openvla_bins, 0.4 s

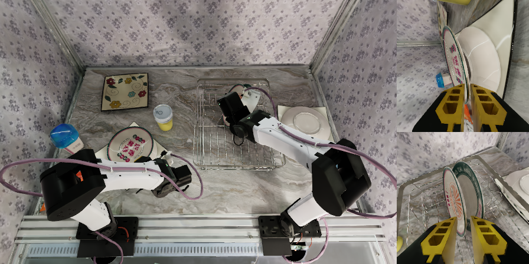R 160 -72 851, 22 -31 93, 92 37 -9, 20. L -209 113 837, -53 -31 79, 36 76 54, 6. Camera 852, -1 -50 -87

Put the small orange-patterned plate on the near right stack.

127 128 128 128 129 127 0 133 137 109 126 122 125 50
